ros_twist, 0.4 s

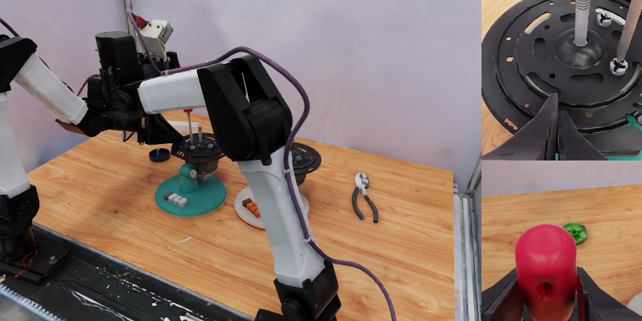R 339 72 303, 96 -27 -1, -27 -96 3, 28. L 360 122 146, 38 -92 -13, -92 -38 -2, 0. Camera -369 -308 585, 81 28 -52, 33 -94 1

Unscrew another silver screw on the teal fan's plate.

right_twist: {linear: {x: 0.002, y: 0.005, z: -0.014}, angular: {x: -0.02, y: 0.01, z: 0.00}}
right_gripper: {position: 0.000}
left_twist: {linear: {x: 0.000, y: 0.000, z: 0.000}, angular: {x: 0.00, y: 0.00, z: 0.00}}
left_gripper: {position: 0.000}
